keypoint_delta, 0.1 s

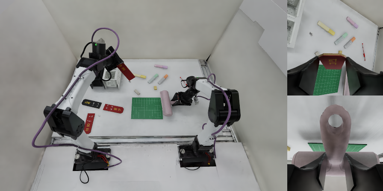R 212 795 427, -34 94 -3, 7 -1 -100, 29. L -148 559 564, 23 57 79, 80 -57 18, 49. Camera 852, 0 85 52, 100 0 0

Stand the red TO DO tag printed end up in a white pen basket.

R500500500502500471498500530 L472473514474479518478445537
